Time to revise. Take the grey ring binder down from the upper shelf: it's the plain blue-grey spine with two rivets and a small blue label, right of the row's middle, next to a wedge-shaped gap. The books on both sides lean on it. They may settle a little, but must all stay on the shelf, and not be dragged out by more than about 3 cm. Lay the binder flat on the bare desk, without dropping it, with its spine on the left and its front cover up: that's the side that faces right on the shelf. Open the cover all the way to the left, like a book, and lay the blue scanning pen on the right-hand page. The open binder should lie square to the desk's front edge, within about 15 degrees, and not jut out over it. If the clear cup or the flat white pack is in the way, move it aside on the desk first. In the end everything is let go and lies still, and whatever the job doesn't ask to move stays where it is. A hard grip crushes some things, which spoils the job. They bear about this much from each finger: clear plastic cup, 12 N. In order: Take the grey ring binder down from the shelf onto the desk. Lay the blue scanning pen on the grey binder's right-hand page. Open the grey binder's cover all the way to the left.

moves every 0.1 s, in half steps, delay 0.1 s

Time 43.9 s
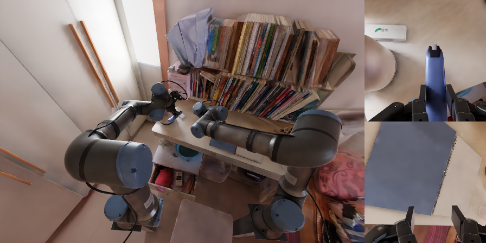C549 R574697396559581504581441499050 L492682423525593527574500432027

R643448443514502523500 L662530453
R644452441514500523500 L662526455
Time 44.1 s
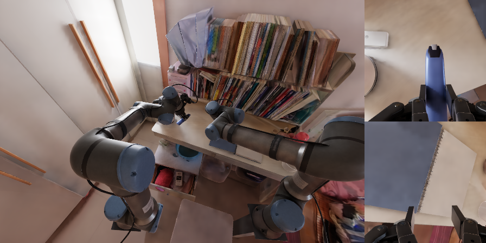C549 R587692391553585507585448496050 L507685418525593527574499432027

R644452441514500523500 L660526454
R642452441514502525500 L660526454
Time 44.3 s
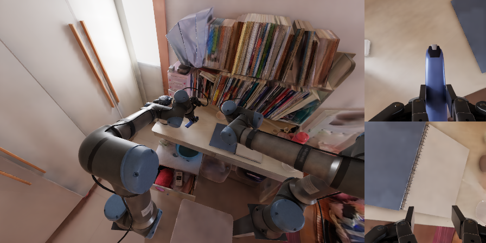C549 R600688386546588511589454494050 L522687414525593527574499432027

R642452441512502526500 L660528454
R644452441512502526500 L662528455
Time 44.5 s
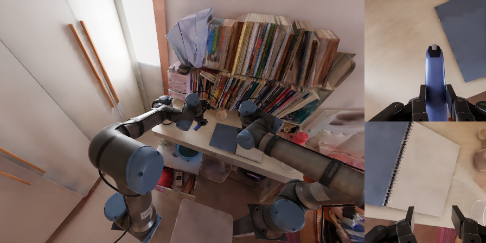C549 R613683380539591515592462492050 L537690410525593527574500432027

R644452441514500523500 L662528453
R642454441514502523500 L662528453
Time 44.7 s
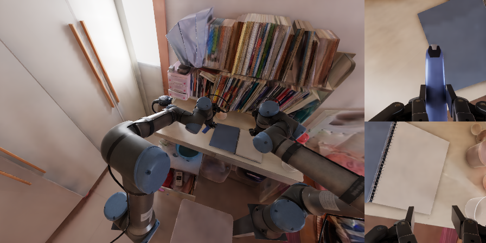C549 R626678375531593519595470490050 L552692405525593527574500432027

R642454441514502523500 L660528454
R644454439512502524500 L656532457
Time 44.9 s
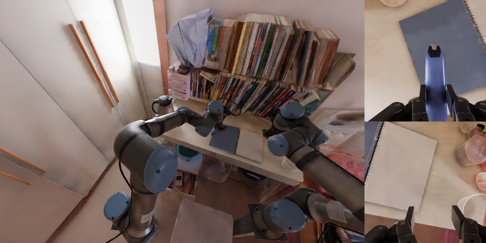C549 R639674370524594523597478488050 L567695401525593527574500432027

R644452439514500523500 L653536460
R629456447511500522500 L645550470
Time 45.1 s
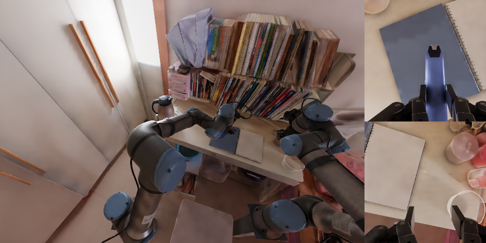C549 R653670364517595527598486487050 L581698397525593527574500432027

R615460454511500520500 L639560477
R581474468508500515500 L629572488
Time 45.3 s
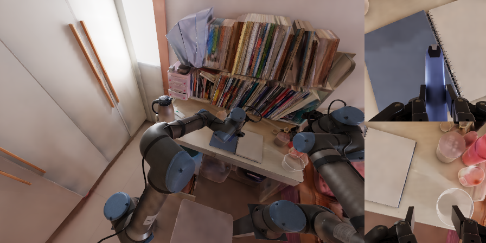C549 R664665359510595530599494487050 L595702395525593527574500432027

R556482476506500509500 L624578493
R524492490 L613578498
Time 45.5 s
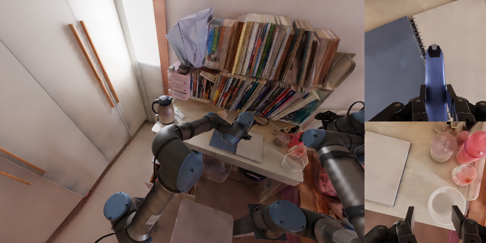C549 R672663356506594533599499486050 L607709394525593527574500432027

R511498495 L604576498
L578566500
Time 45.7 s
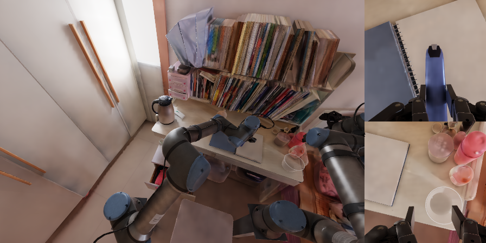C549 R674662355505594534599500486050 L615714394525593527574500432027

L558560501
L531544501
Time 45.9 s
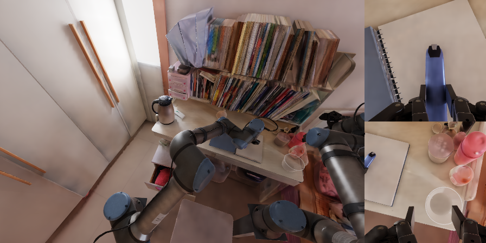C549 R674662355505594534599500486050 L624722394525593527574500432027

L517536502
L504522501
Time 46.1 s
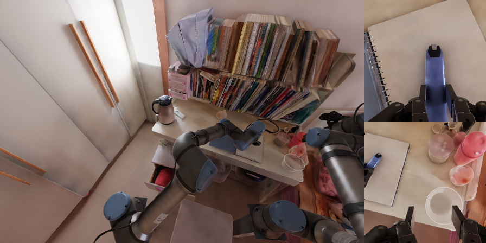C549 R674662355505594534599500486050 L627726394525593527574500432027

L504514501
L502506501
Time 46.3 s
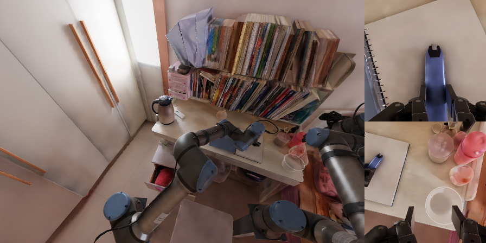C549 R674662355505594534599500486050 L627728394525593527574500432027

L502504501
hold
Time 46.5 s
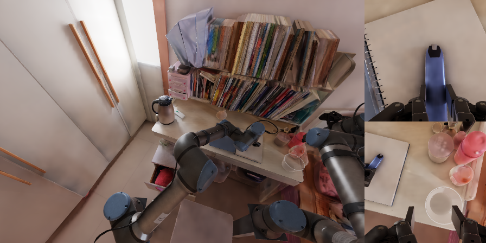C549 R674662355505594534599500486050 L627728394525593527574500432027

hold
hold
L500500500500500500518
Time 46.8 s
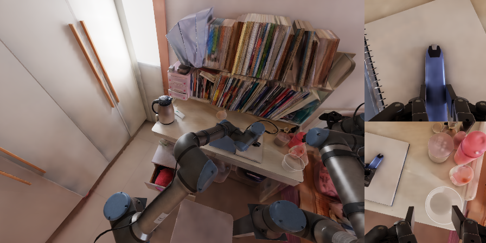C549 R674662355505594534599500486050 L627728394525593527574500432027

L500498500500500500518
L498490499500500500518
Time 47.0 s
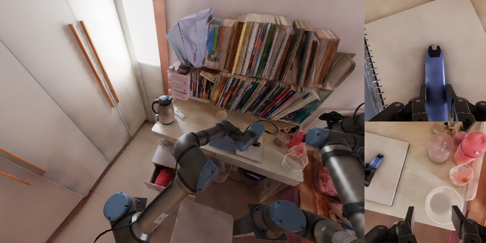C549 R674662355505594534599500486050 L627728394525593527574500432030

L495482495500500500514
L485458487
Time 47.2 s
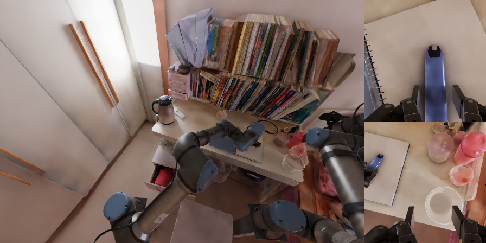C549 R674662355505594534599500486050 L628728394525593527574500432045

L477438483
L461412474
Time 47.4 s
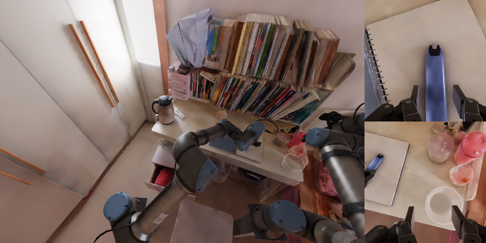C549 R674662355505594534599500486050 L626724393525593527574500432046

L450400471
L433386469
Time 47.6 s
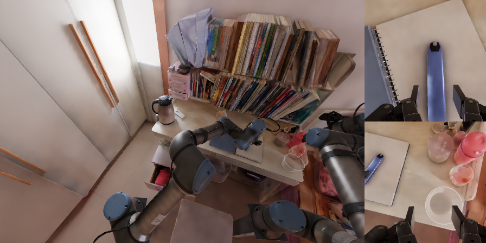C549 R674662355505594534599500486050 L623716390525593527574500432046

L427380470
L425382469
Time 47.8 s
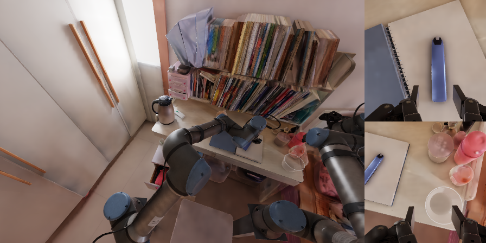C549 R674662355505594534599500486050 L617706388525593527574500432046

L429388470
L447418478
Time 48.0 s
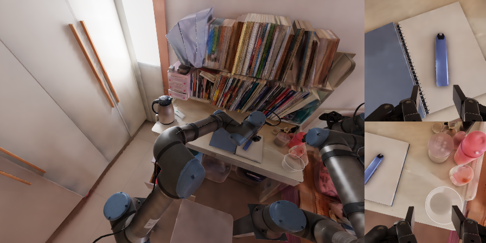C549 R674662355505594534599500486050 L610695385525593527574500432046

L463440484
L484474492
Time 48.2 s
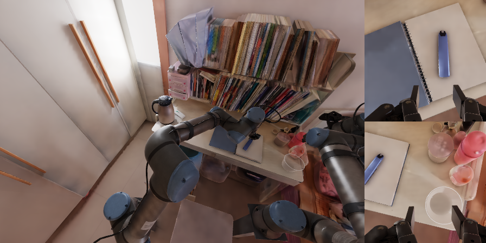C549 R674662355505594534599500486050 L605688383525593527574500432046

L491488496
hold
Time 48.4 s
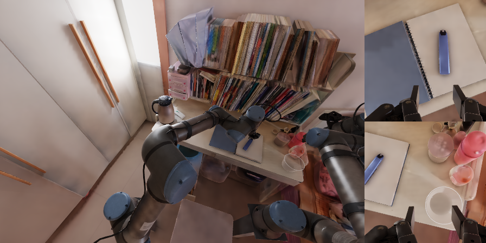C549 R674662355505594534599500486050 L604686382525593527574500432046

hold
hold
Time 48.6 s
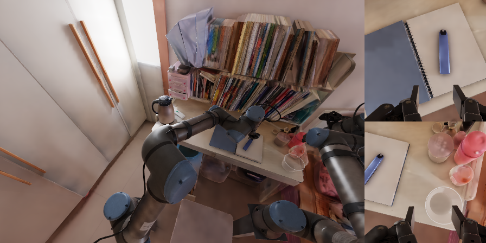C549 R674662355505594534599500486050 L604686382525593527574500432046

hold
hold
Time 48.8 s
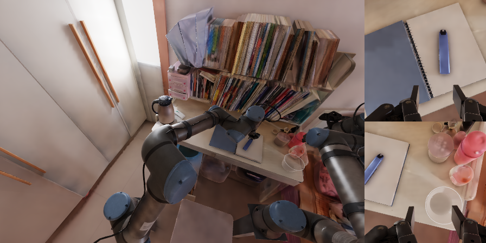C549 R674662355505594534599500486050 L604686382525593527574500432046

hold
hold
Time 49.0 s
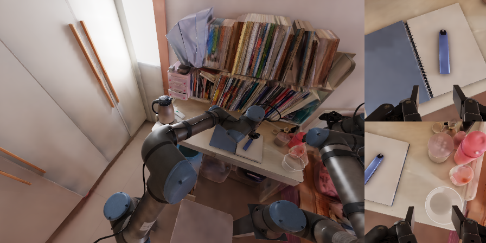C549 R674662355505594534599500486050 L604686382525593527574500432046

hold
hold
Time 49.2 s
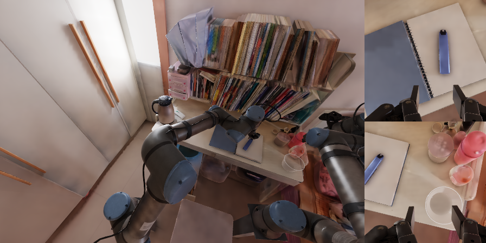C549 R674662355505594534599500486050 L604686382525593527574500432046

hold
hold
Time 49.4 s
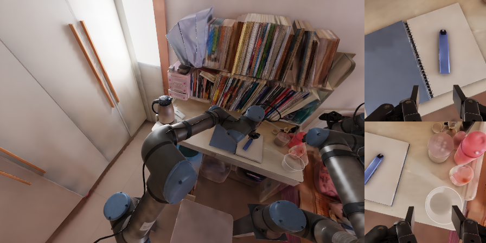C549 R674662355505594534599500486050 L604686382525593527574500432046

hold
hold
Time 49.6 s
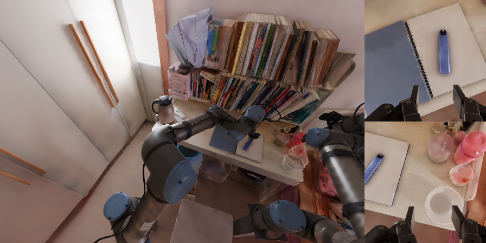C549 R674662355505594534599500486050 L604686382525593527574500432046

hold
hold
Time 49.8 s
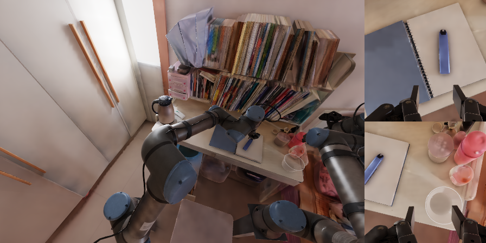C549 R674662355505594534599500486050 L604686382525593527574500432046

done
